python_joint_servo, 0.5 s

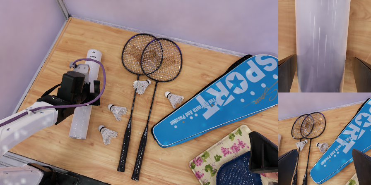R joints 14 42 65 -33 4 22, 256 -243 381, 97 16 -17, 9 -93 -36, 87. L joints -6 90 41 -4 -10 -13, 348 294 29, 61 12 -78, 20 -98 0, 86. Camera 145 6 745, 36 10 -93, 28 -96 0
right.servo_j([0.240, 0.733, 1.141, -0.577, 0.067, 0.386])
right.gripper.move(0.087)
left.servo_j([-0.110, 1.565, 0.715, -0.064, -0.183, -0.235])
left.gripper.move(0.086)

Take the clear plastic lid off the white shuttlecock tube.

left.servo_j([-0.110, 1.570, 0.716, -0.063, -0.196, -0.243])
left.gripper.move(0.087)
